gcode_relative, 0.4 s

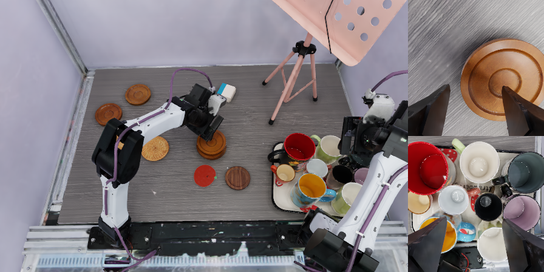R 193 -392 255, 63 -6 -77, -8 -100 1, 65. L 363 27 57, 33 -36 -88, -67 -74 5, 62. Camera -172 10 951, 50 2 -86, -1 -100 -2

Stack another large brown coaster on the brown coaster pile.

T1 G91 G1 X0.0 Y0.0 Z0.0 A0.0 B0.0 C0.0 S65.6
T2 G91 G1 X61.8 Y80.9 Z7.6 A0.4 B-3.1 C14.0 S61.9
